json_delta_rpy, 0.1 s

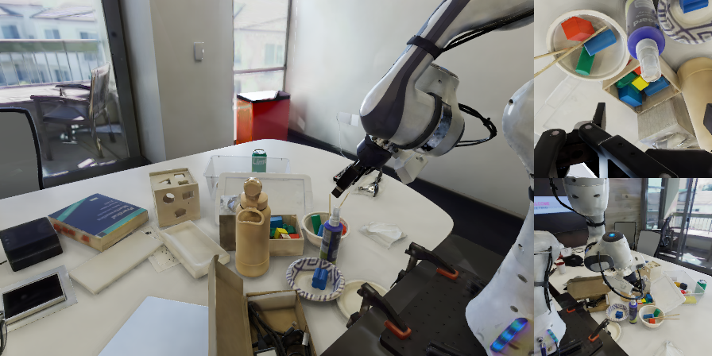R 411 -90 249, 42 8 -91, -18 98 0, 88. Camera 37 527 630, 65 -61 -46, -67 -74 4

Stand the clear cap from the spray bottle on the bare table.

{"arm": {"position": {"x": 0.5, "y": 0.5, "z": -0.5}, "rotation": {"roll": 0.2, "pitch": -0.1, "yaw": 0.1}}}
